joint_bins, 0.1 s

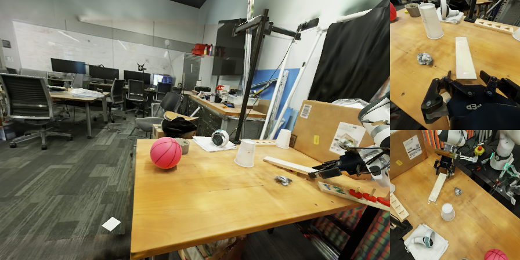R joints -17 5 -9 -145 94 144 42, 502 -140 29, 65 36 -67, 48 -88 0, 81. Camera 91 535 330, 91 -30 -29, -28 -95 13

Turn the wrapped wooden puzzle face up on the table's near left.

128 128 128 128 128 128 128 242
